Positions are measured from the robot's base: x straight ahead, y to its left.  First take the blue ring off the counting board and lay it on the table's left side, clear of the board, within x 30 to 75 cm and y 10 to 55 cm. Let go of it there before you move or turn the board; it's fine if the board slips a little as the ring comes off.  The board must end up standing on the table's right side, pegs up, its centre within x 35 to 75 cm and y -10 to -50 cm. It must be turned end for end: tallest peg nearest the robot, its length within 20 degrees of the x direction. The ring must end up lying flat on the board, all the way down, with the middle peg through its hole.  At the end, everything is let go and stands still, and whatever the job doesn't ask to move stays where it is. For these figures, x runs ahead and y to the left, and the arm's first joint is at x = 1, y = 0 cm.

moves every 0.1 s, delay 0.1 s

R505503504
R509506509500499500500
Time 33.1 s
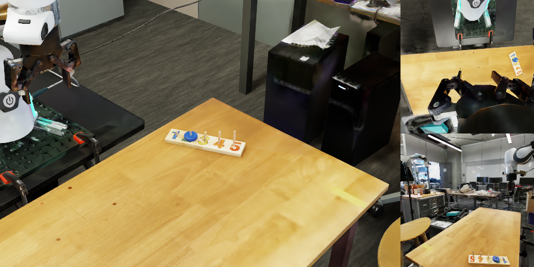C536 R421646486493599511575498566084e351549568

R523515520500497499500
R535523531499496498500
R546530540499494498494
R550534545498493498494
R551535546498492497494
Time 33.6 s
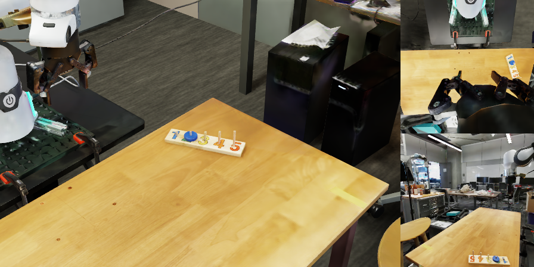C536 R432654496493599509569498572078e353549566

R551535545498491496500
R551535545499490496500
R551535545499490497500
R552535545499490497500
R552536545499490497500
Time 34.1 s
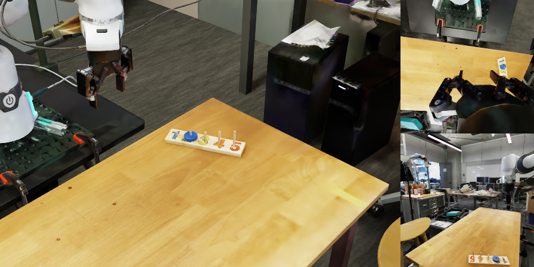C536 R450666513495600505557498582077e360547561

R553536545499490497494
R554536545499490497494
R556534546499490498493
R558534546500489498500
R559534545499490498500
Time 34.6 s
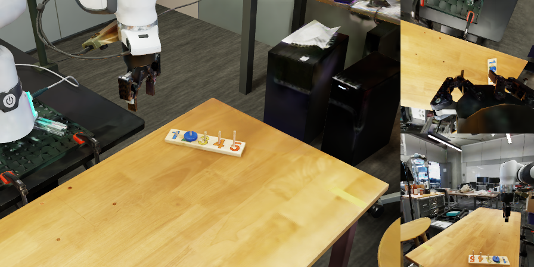C536 R465678529498600502545499589070e373546555

R559536543499490499500
R557540541499492499500
R556544540500493499500
R549548534500495499500
R542550528
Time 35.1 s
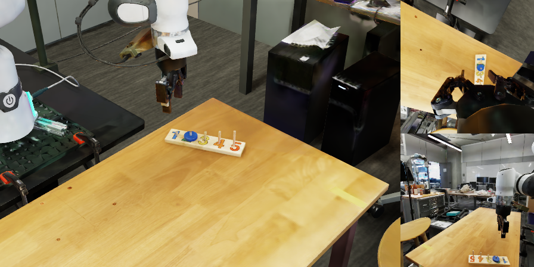C536 R484693546500600500532500595069e395551546

R532547519
R525542511
R518531504
R514522501
R512511499
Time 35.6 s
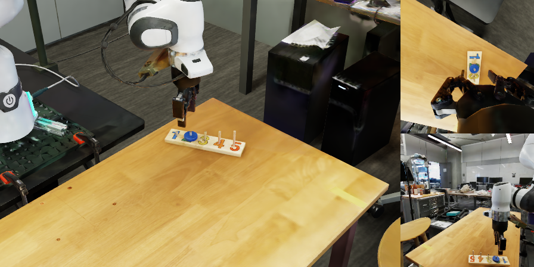C536 R490708552499600501531499595069e410558541

R510504499
R509499498
R508498498
R507498498
R507499498
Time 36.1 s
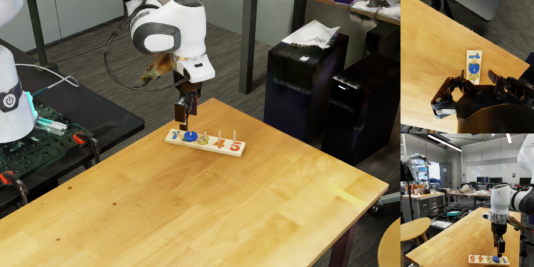C536 R491709552499600501531499595069e413559540

R506499498
R504500499
R502500499
hold
hold
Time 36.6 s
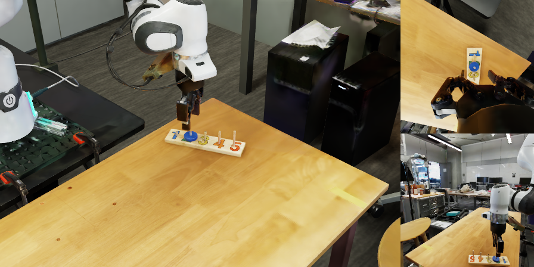C536 R492709551500600500532500595069e413560541

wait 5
R499508501
R499515501
R498521501
R498522501
R499520501
R501515501
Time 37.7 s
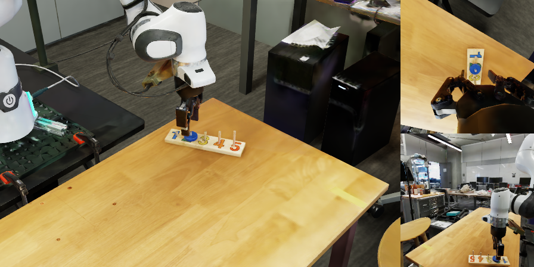C536 R492715551500600500532500595069e417562540

R502512501
R502510501
R502508501
R501507500
R501506500
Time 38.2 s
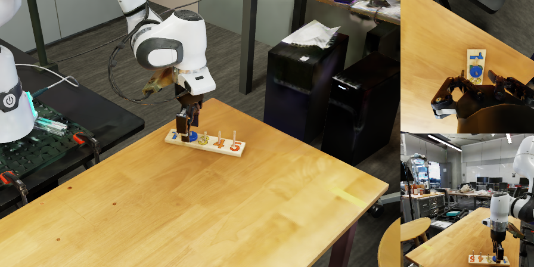C536 R492719552500600500532500595069e420565539

R501505500
R501504500
R501502500500500500493
R501500500500500500493
R500499500500500500490
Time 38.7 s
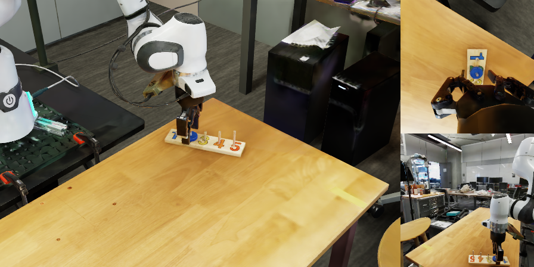C536 R492720552500600500532500595062e421566539

R500499500
R500500500500500500490
R500500500500500500494
R500500500500500500464
R500500500500500500469
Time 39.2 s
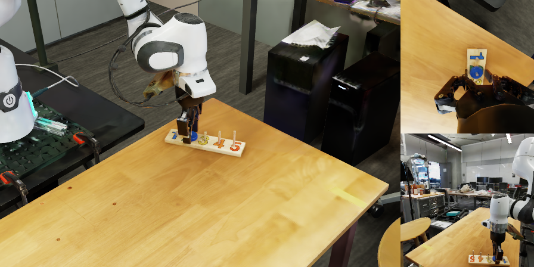C536 R492720552500600500532500595050e421566539

R500500500500500500472
R500500500500500500481
R499500500500500500484
R499500500500500500484
R499500500500500500484
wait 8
R499496500
R499492501
R499487500
R499482500
R499474500
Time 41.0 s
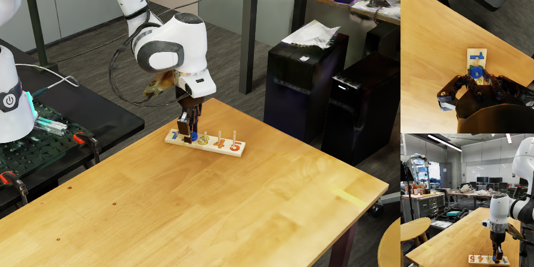C536 R493719551500600500532500595038e420565539

R498467501
R494461494
R491458486
R487467471
R484477459
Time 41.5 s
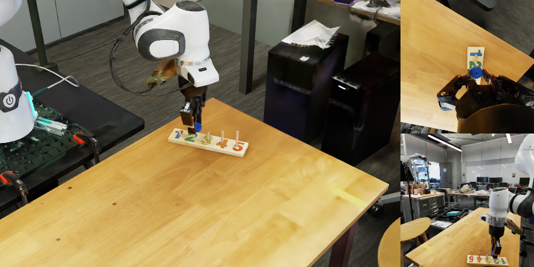C536 R495711550502600500533499594038e416562540

R483487460500498503490
R483494458501498503490
R485497458501498503490
R486498458501499503490
R488506459
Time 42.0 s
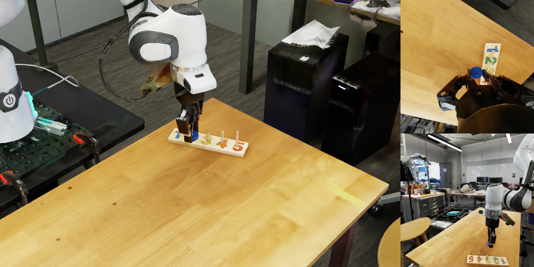C536 R492708533502600499533501594038e412560535

R489513463502499502490
R491515473502498502490
R495521483502498501490
R499523491502498500490
R502523495502497500490
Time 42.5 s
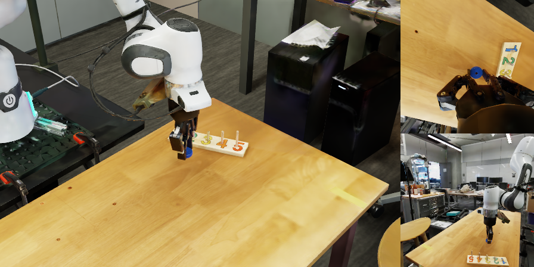C536 R489713523500600499534501594038e413562531

R503520496501497500490
R505517496
R506513496
R506512497
R506511498
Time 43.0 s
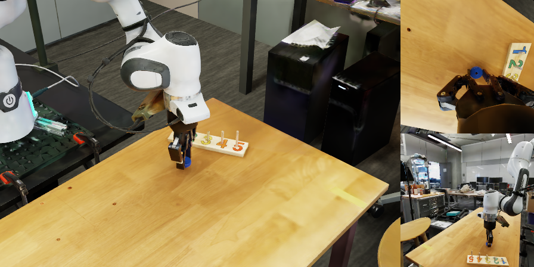C536 R488719522500600500533500594038e417565529

R505510498
R505508499
R505507498
R505506498
R505505498
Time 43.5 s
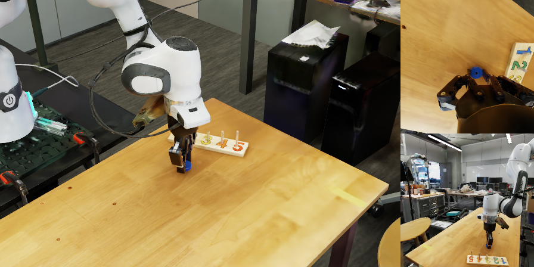C536 R488722522500600500532500595038e419567528

R505503498
R505502499
R505501499
R505501498
R504501498500499500530
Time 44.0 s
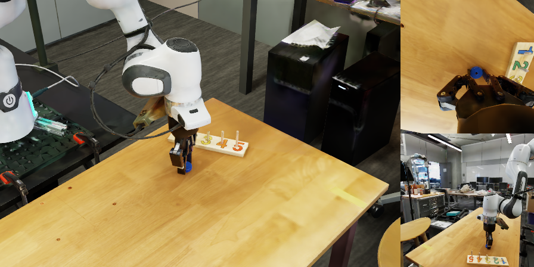C536 R489723522500600500532500595038e419567528

R502501499500500500530
R501501499500500500529
R500501500500500500521
R499500500500500500512
hold
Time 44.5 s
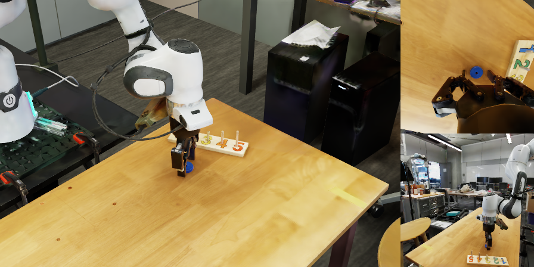C536 R490723521500600500532500595068e419567528

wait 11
R499493500
R499487500
R500470501500500500506
R500454503500500501506
R502448513501500501509
R502447523
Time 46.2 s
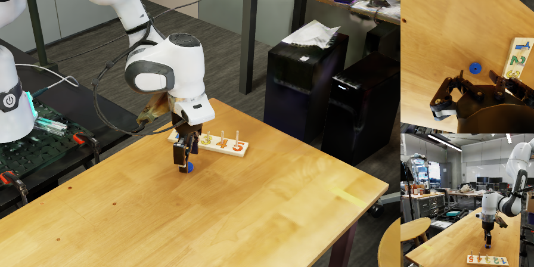C536 R493716522502600499532500595074e417565530

R506462539501499502507
R509476551501499503500
R511490555501500503506
R513497555502501503500
R514499545501502503500
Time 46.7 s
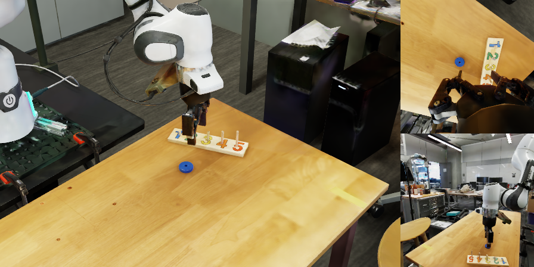C536 R497707538503600499530500595084e413560536

R515501536501502503500
R512503524501502503500
R510504516501502503500
R506504509501502503500
R504503505501501503500
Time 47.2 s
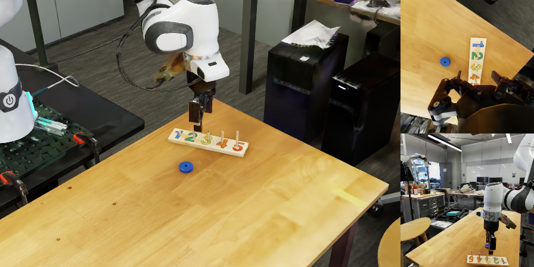C536 R501707547503600500531500595084e415561539

R502502503501501503500
R502501503500501503500
R501501503500501503500
R501501503500501503500
R502501503
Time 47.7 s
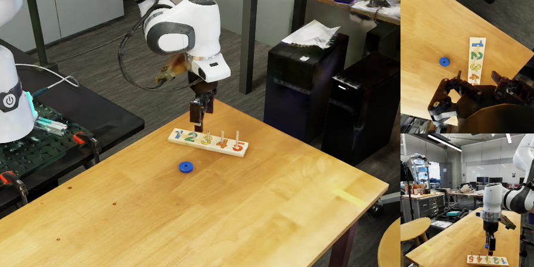C536 R501707547501600499531500595084e416562539

R502501503
R501501502
hold
hold
hold
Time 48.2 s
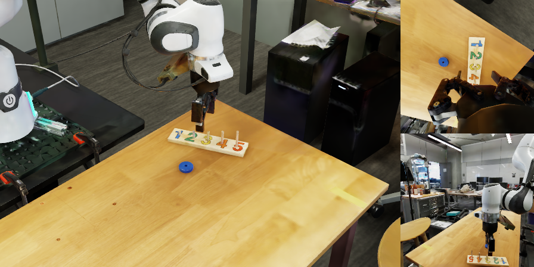C536 R502708548500600500531500595084e418563539

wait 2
R501507501
R503515501
R505523501500501500500
R507528500
R508523498
R509523497500501498500
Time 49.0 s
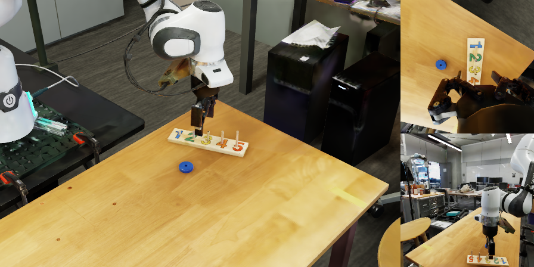C536 R501713549497600501533500594084e421566539

R509521496500500497500
R509519496499500497500
R508517496499500497500
R507515497499500497500
R507513497499499497500
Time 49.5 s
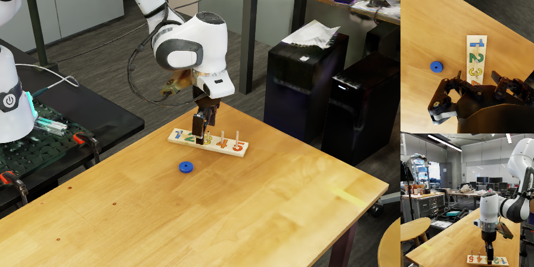C536 R502719549497600501534500594084e425570538

R506512497499499497500
R506510496499499497500
R506509496498499497500
R505508496498499496500
R505507496499499496500
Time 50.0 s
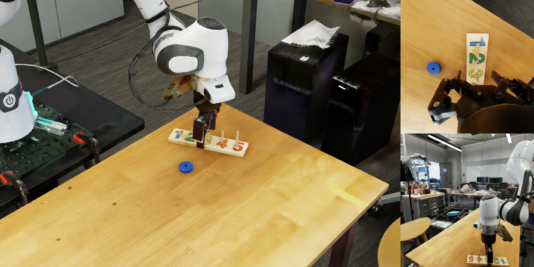C536 R503722549497600501534500594084e427571537

R505505497499499497495
R504503496499499497495
R505502496499499497491
R504502496499499497495
R504502496499499497491
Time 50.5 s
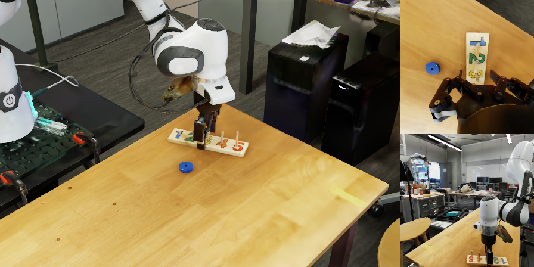C536 R503723549498600501534500594074e427572538

R503502497499499498495
R501502498499500498461
R500501500500500499465
R499500501500500500467
R498500500500500500477
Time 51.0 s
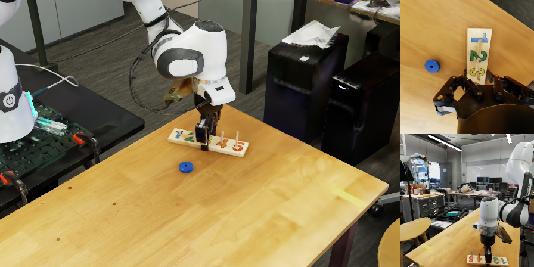C536 R504724548500600500533500594055e427572538

R498500500500500500479
R498500500500500500479
R498500500500500500479
R498500500
R498500500
R498500500
R498500500
R498500500
R498500500
R498500500
R498500500
R498500500
R498500500
R498500500
R498500500
R498492500
R498485500
R494470495500503500490
R491456491500506500490
R478455476500514501490
R465460463501521502490
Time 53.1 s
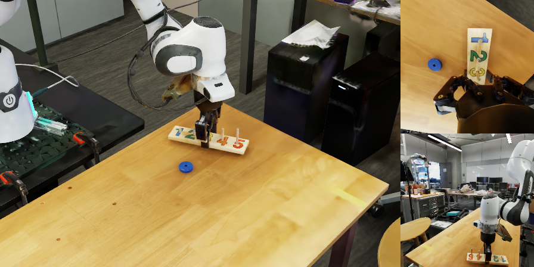C536 R504718546502600500538500593055e424569538

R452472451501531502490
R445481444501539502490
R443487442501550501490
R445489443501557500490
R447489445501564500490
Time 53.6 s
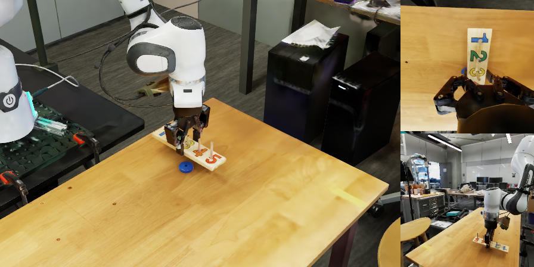C536 R489714527500600499573501568055e414561536

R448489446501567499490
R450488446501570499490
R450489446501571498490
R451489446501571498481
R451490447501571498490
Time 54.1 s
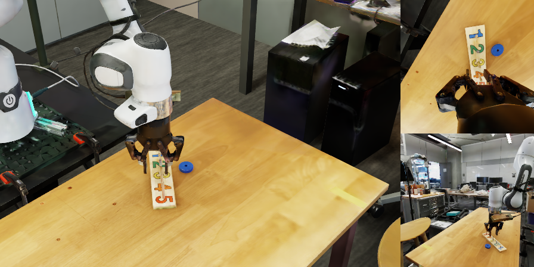C536 R468713502499600499598501478036e407557534

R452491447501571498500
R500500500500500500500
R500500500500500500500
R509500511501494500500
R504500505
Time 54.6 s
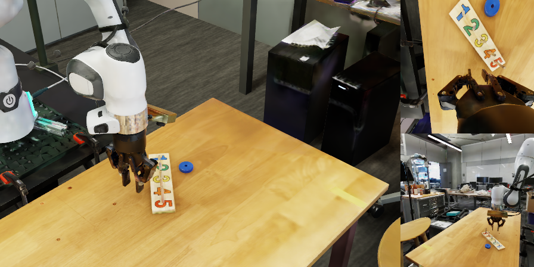C536 R459713493499600498583500444034e404556532

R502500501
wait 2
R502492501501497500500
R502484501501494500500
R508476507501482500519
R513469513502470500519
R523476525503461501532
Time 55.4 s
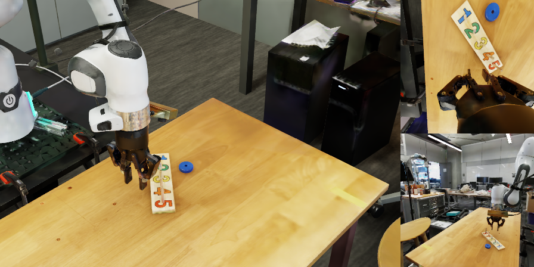C536 R461710494500600497589499454046e403555534

R531484533503457501523
R532493532503457501530
R529499528502459502521
R522502518502470502513
R516504510501480503500
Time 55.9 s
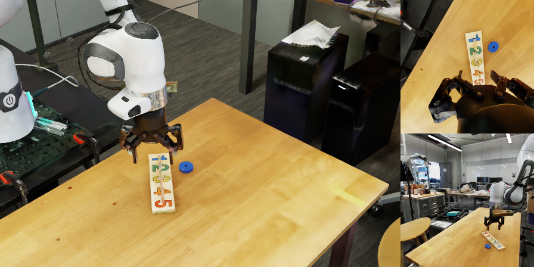C536 R472706507502600499600498501084e402554536

R510504503501488503500
R506503499501492503500
R504502498501495503500
R503501497501496502500
R503500498501496502500
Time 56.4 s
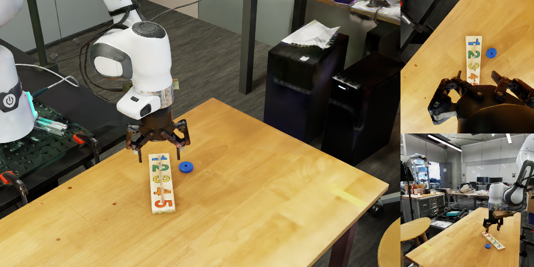C536 R474707508502600499600498508084e404555536

R503500498501496502500
R502500498501497502500
R502500498
R501501498
hold
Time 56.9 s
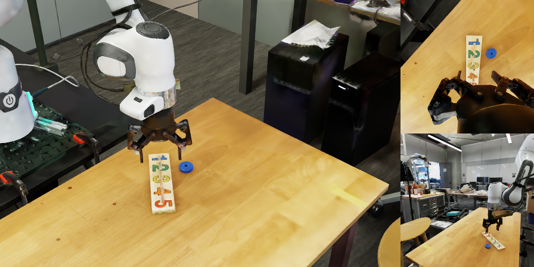C536 R475707507500600500599500511084e404555536

hold
hold
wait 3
R499507500
R499514500
R499522500
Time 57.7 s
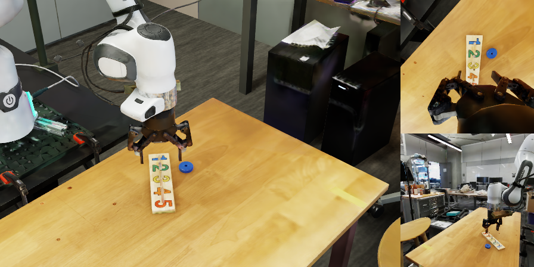C536 R474708508499600501599501511084e406556535

R501528500
R503529499
R505527498
R505523498
R506518498
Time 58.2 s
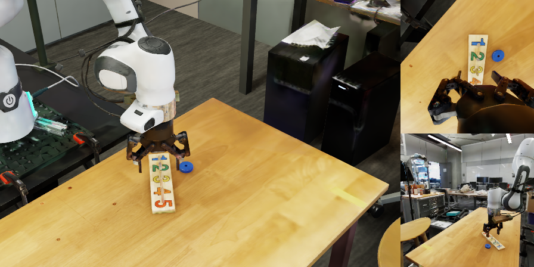C536 R473717508498600501599502511084e411560533

R506515498
R505512498
R505511498
R505509498
R505508498
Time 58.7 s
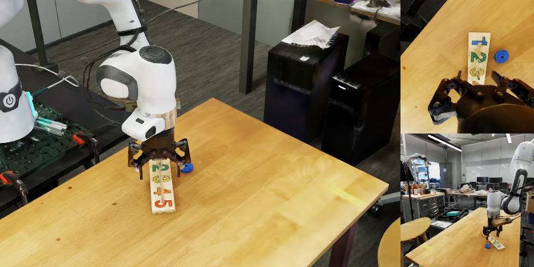C536 R473721508498600501599502511084e414562531

R504507498
R504506498
R504504498499500498495
R504502498499500498495
R504501498499500498491
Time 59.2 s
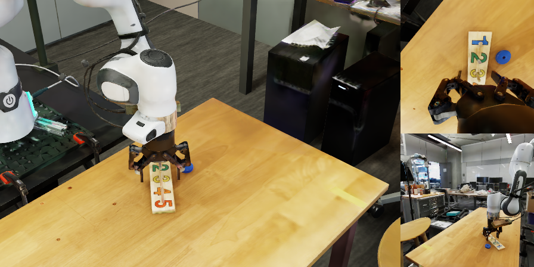C536 R474723508498600501599502511079e416564531

R504501498499500498495
R503502499499500498491
R503502499499500498495
R501502499499500499460
R500501500500500499460
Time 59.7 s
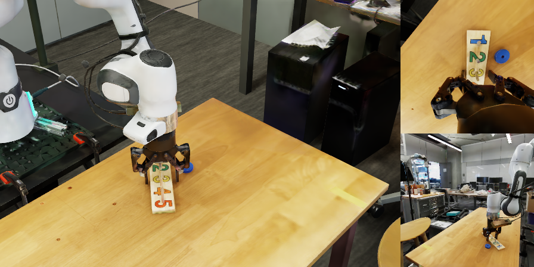C536 R475723508500600501599500512067e416564531

R499500500500500500460
R499499500500500500464
R499499500500500500467
R499499500500500500467
R499499500500501500467
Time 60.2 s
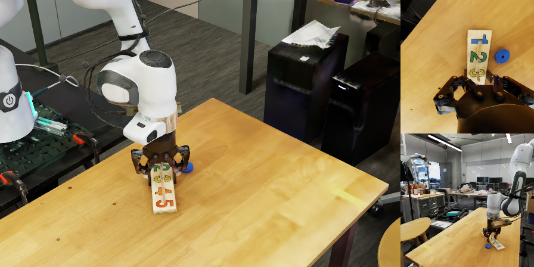C536 R475723507500600501599500512055e416564531

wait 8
R499496500
R499492500
R498482499
R497471497
R488467490500505500490
R478466483501509501490
R467474475501517501490
R461482469501523502490
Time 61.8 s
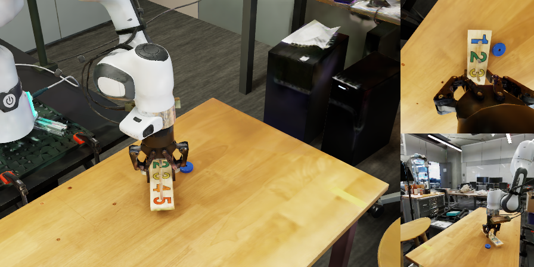C536 R473717503501600500600499506055e412561531

R458488466502532502490
R459492467502538502490
R461493467502544501490
R463493468502548501490
R464493468502551500490
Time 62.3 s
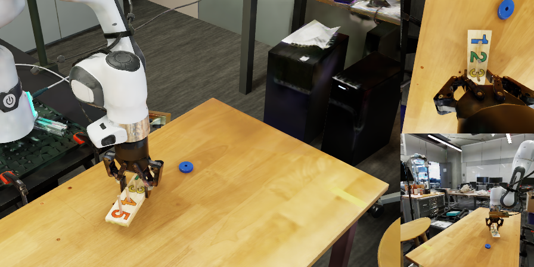C536 R458715486500600499590499457055e406558529

R464493468502552500490
R465493468502553500490
R465494468502553500490
R466494468502553500490
R466495468503553500490
